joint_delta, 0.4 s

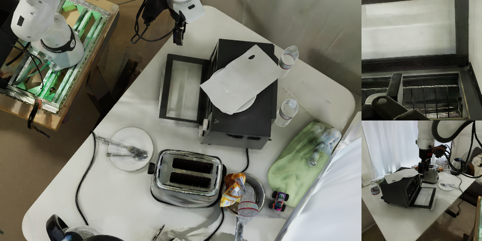R joints 5 -14 12 -134 -4 124 9, 462 119 301, 6 -7 -100, -18 98 -7, 87. Camera 719 -508 1449, -12 28 -95, 92 38 0

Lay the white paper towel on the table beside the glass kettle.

R480577519574489501724494
